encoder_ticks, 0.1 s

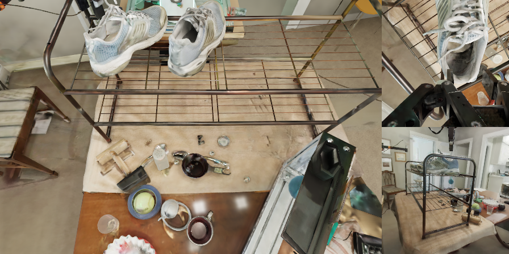R joints -10 -11 -6 -119 -3 111 18, 493 -143 470, 3 -3 -100, 54 84 0, 43. Camera 908 65 739, -45 0 -89, 0 100 0
1938,1926,1985,692,2017,3315,2253,43

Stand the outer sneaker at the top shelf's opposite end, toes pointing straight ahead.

1938,1967,1988,751,2032,3268,2300,43
